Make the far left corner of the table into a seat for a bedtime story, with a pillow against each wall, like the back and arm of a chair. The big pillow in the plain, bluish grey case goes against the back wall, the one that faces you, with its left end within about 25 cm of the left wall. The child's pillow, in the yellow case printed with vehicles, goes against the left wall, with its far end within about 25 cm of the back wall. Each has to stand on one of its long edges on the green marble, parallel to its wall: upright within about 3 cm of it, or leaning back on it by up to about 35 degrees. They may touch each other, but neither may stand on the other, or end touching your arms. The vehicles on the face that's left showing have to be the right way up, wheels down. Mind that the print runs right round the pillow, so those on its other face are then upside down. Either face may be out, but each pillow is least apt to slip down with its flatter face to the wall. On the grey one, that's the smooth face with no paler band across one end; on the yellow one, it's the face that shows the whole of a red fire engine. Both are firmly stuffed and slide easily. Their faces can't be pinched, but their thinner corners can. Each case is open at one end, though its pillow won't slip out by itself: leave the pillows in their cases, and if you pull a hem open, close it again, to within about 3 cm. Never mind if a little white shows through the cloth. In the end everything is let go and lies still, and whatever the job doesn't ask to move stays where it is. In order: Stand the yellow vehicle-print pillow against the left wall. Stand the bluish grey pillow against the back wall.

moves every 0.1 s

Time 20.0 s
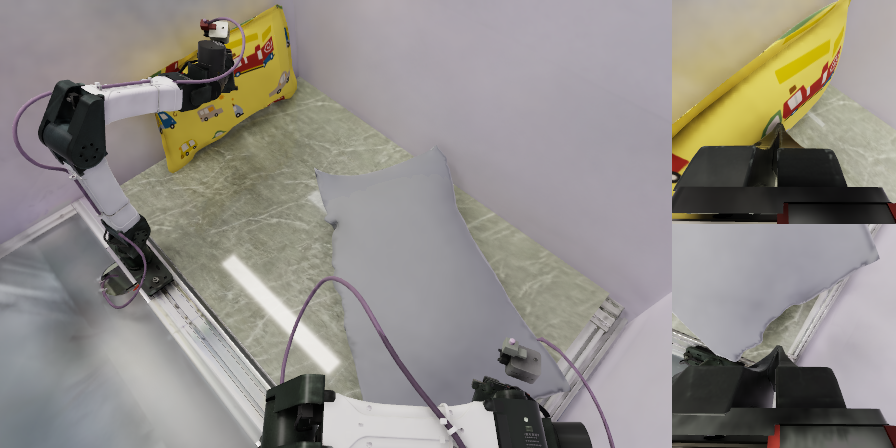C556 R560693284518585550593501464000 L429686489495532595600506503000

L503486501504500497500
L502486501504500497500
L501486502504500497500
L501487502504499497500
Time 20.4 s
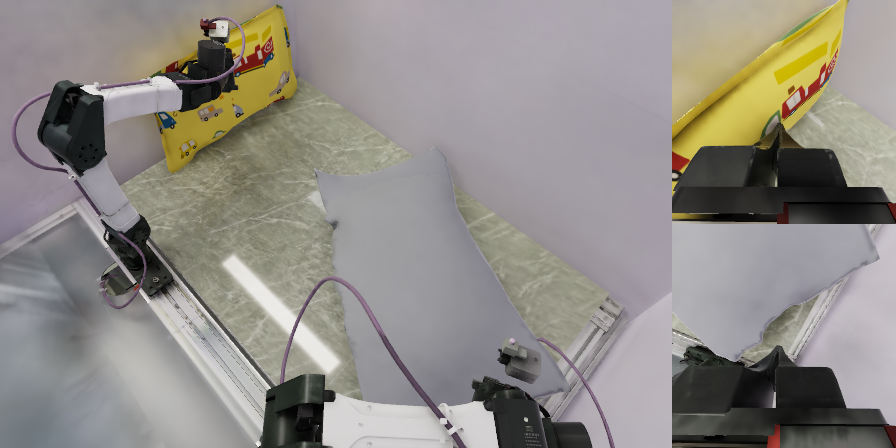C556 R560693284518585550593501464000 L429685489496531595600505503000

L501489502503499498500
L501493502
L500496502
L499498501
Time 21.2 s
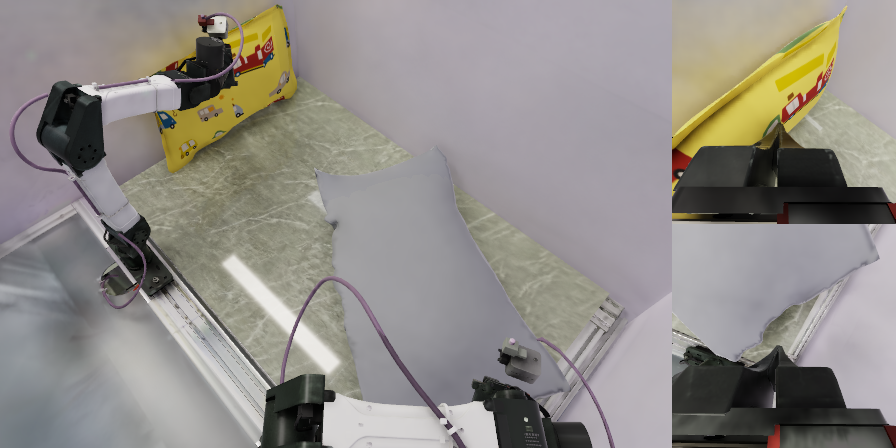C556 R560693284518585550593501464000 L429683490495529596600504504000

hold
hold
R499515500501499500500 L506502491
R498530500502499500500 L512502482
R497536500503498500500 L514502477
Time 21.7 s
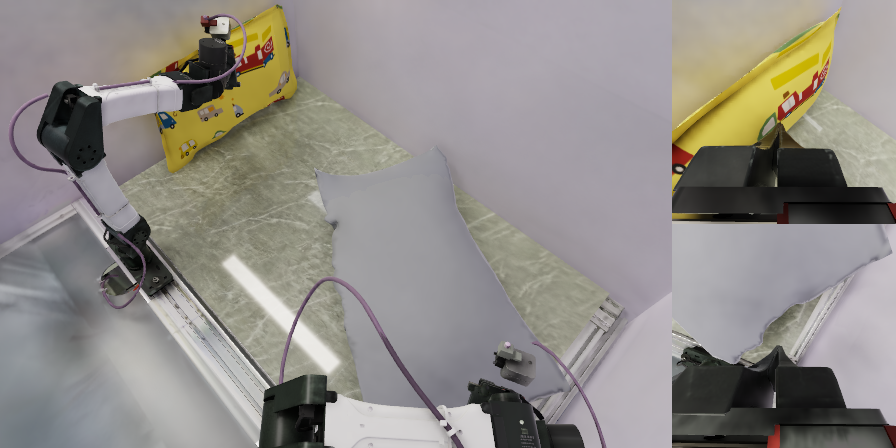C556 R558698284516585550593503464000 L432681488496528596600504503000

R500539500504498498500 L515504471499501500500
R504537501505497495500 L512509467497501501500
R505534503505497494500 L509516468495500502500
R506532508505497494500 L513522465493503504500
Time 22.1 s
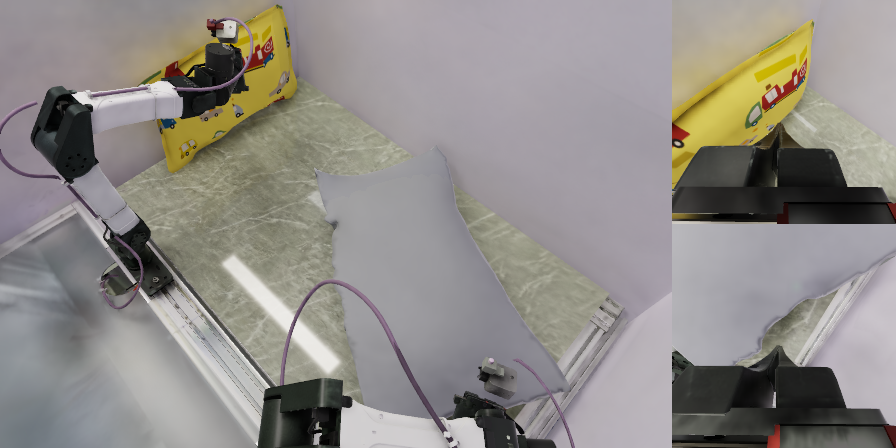C556 R556711283515585551593505465000 L440677479501525597600501499000

R509529512505497493500 L515526463491505505500
R508529514506497494500 L516529461491507506500
R510519524505497495500 L517528459490509506500
R512510535505497496500 L517528458490510506500
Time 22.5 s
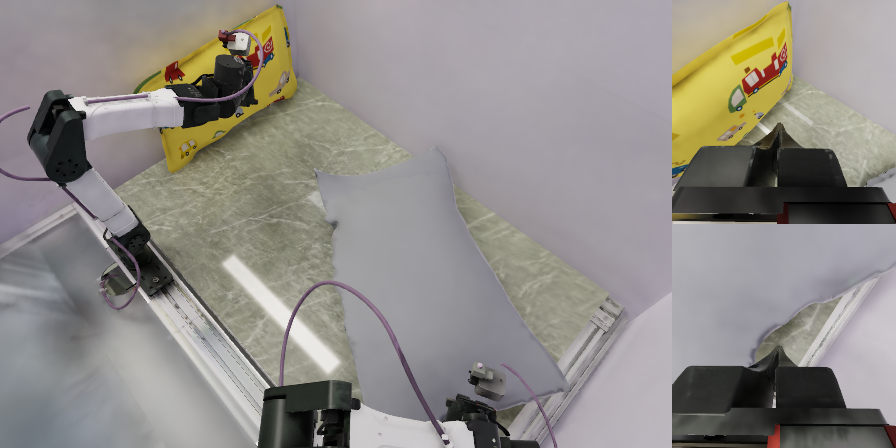C556 R556719286517583553594502467000 L448679469509529595599502490000

R513503543505497497500 L517528459490511506500
R510503544505500500500 L519529458490511507500
R507504544505501502500 L519531458490512508500
R505506544504501503500 L520531458490512508500
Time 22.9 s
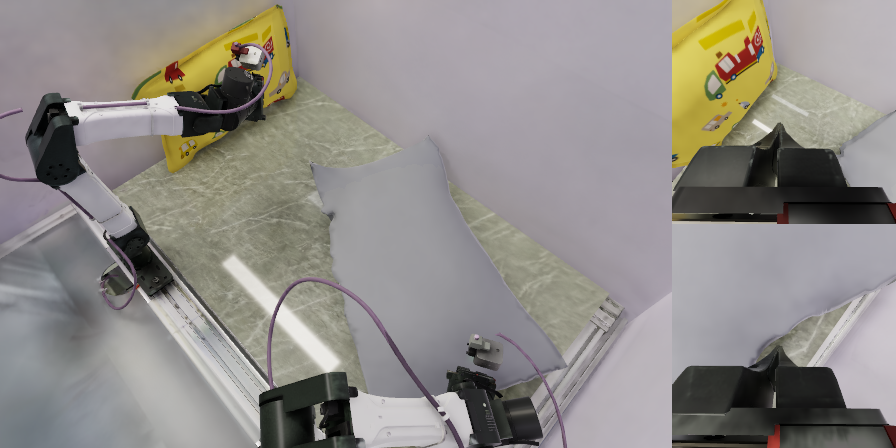C556 R559719298519581556596498471000 L457681457520533592597503477000

R506506543504501503500 L520530458490512507500
R508505542504501503500 L520528458490512507500
R510503542504501502500 L521527458490513507500
R513500543504501501500 L522525458490513507500
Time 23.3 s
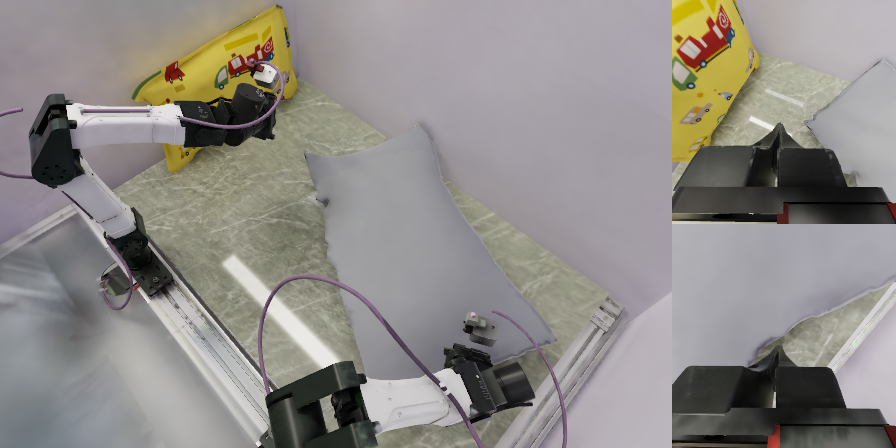C556 R559721309515580557596502472000 L465685444531539587593505465000

R515497545504500500500 L523523459490513506500
R517495546505500499500 L525522460491513506500
R515496546505500499500 L526524461491513506500
R513496547505500499500 L526527460491513507500
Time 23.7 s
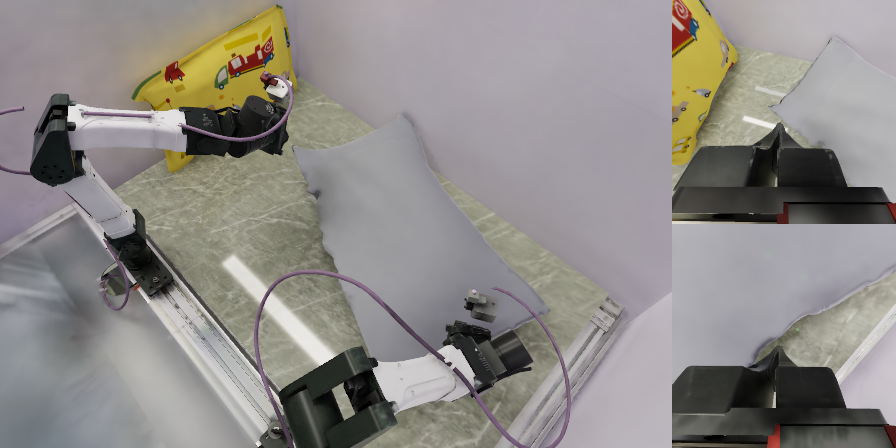C556 R561721320514579560596502474000 L474686432542544580588504452000

R512496547505499498500 L526527460491513508500
R512496548505499498500 L526525460491513508500
R511496549505499498500 L526525460491513508500
R512495549505499498500 L525526460491513508500
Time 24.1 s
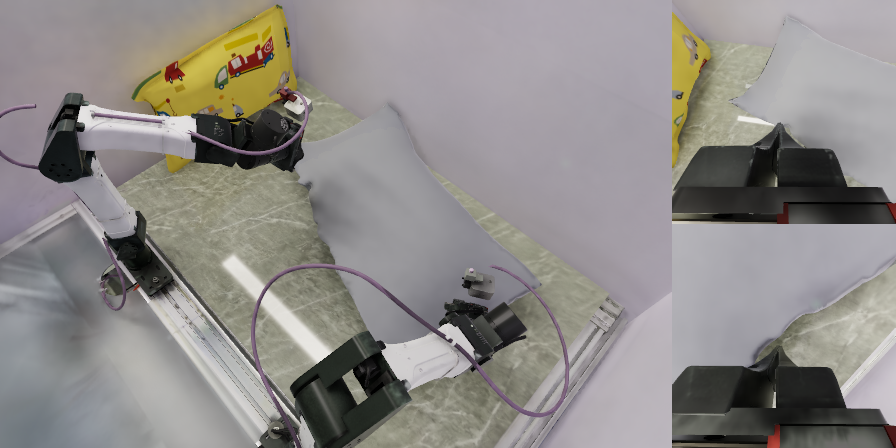C556 R562721332513578562597503476000 L483688420551549571580503440000

R511495552505498498500 L515524472493509507500
R511495555506498498500 L506522484494505507500
R510496549505499498500 L499519494496502506500
R509496551506499498500 L497517497496501505500
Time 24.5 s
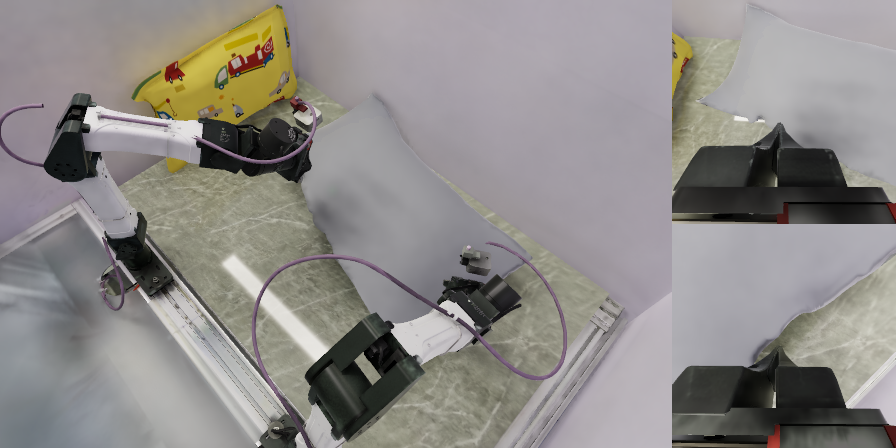C556 R563721345512576564598503479000 L487690415555551566576502435000

R509495552506499498500 L497517498497501505500
R510495549505499498500 L497517498497501505500
R509495552506498498500 L497516499497500505500
R508495554506498498500 L497514500498500505500
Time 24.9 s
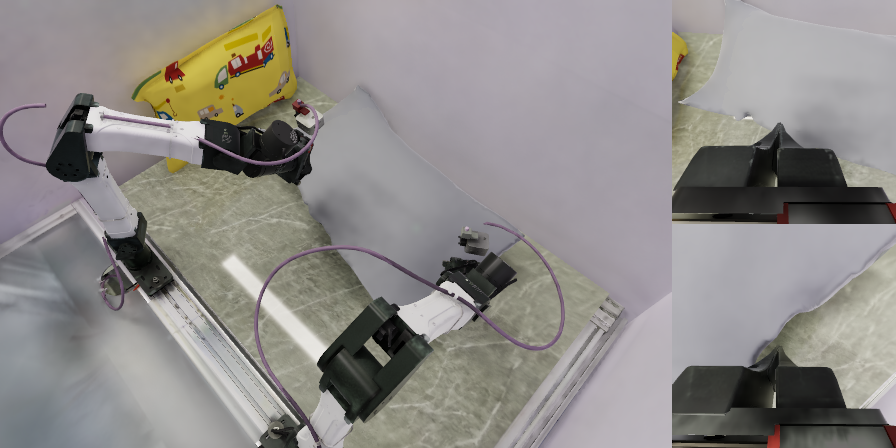C556 R565721356511574566598503481000 L487692414554554564575503434000

R507495549505498498500 L497509501499500503500
R507493552506498498500 L498503502
R507490553506498498500 L499500502
R506491542505499499500 L499499502
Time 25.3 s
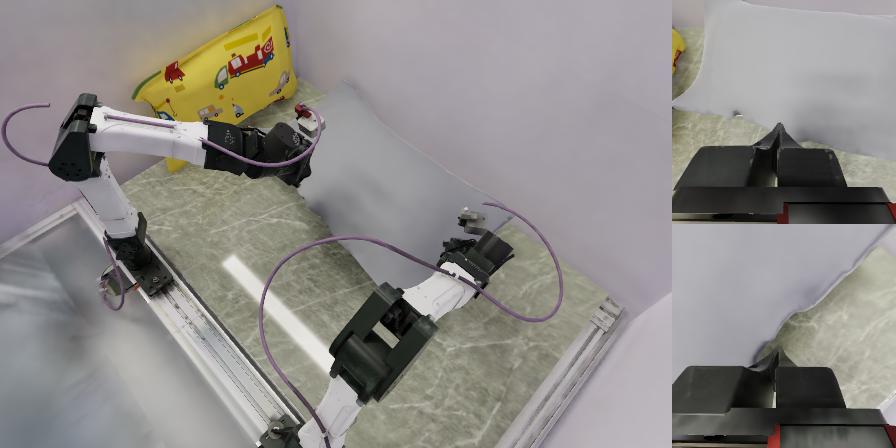C556 R566720369510572569599502483000 L486694414553556564575504434000

R507480522505501499500
R506471500505503500500
R508466491505504499500
R503452490506505498500
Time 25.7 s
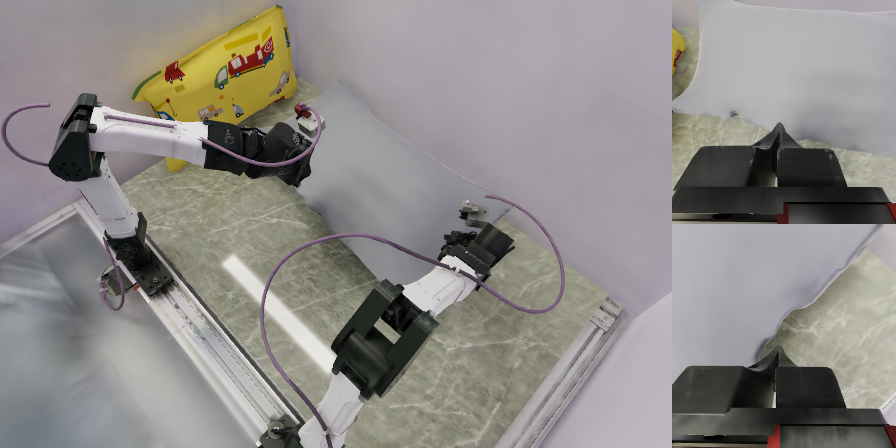C556 R567717370511571569598503482000 L486694414553556564575504434000

R498442490508506497500
R491443491507506498500
R482449494506507499500
R475459495504508500500
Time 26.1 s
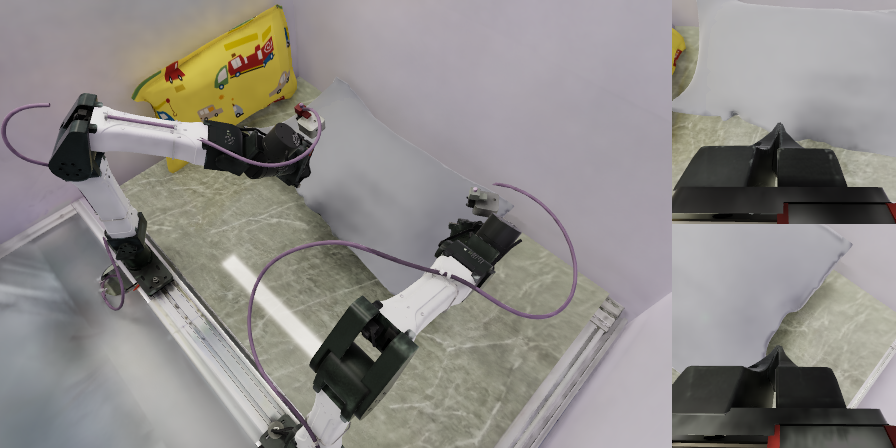C556 R565700367517565574597501477000 L486694414553556564575504434000

R472465495503509501500 L500498500
R477476498502507501500 L500498501
R475479502502509500500 L500497501
R472482504502511499500 L500497500
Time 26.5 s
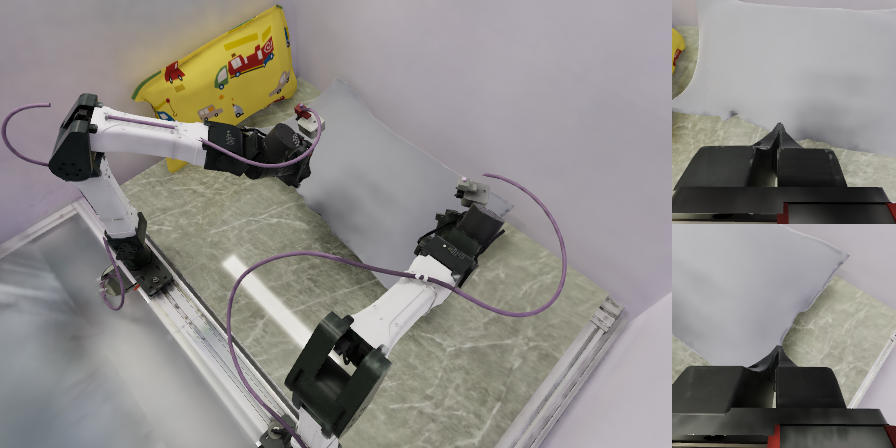C556 R556692367520564575596502472000 L486695414553556564575504434000

R464483506503512499500 L500497500
R475483507504510498500 L500497500
R478484509505512497500 L500497500
R479490513505513496500 L500498500
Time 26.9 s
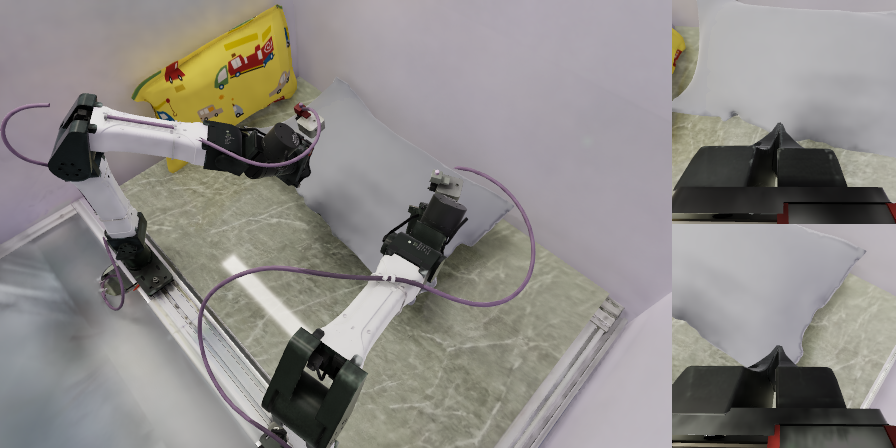C556 R544689368524563574594503467000 L486694414553556564575503434000

R471496515505515496500
R477495515505511496500
R480491515507513496500
R483489515508515495500
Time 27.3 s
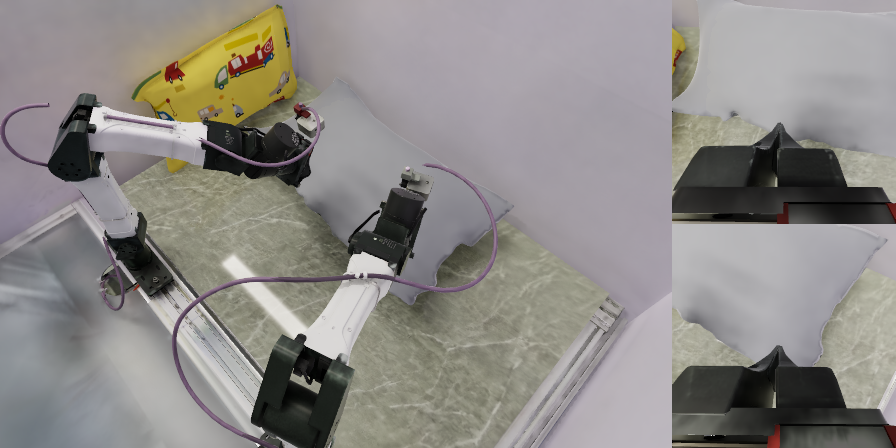C556 R533691372528563572592503462000 L486694414553556564575503434000

R477491516508515495500
R478491515507512496500
R485490514507512496500
R493489511507513496500
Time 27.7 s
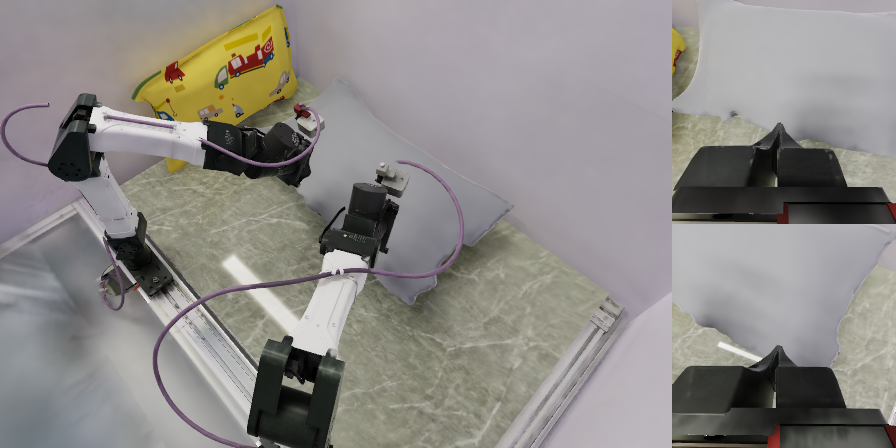C556 R523692375533562571590502456000 L486694414553556564575503434000

R493491510507513496500
R491492510506511496500
R493494509506509497500
R498494508506509497500
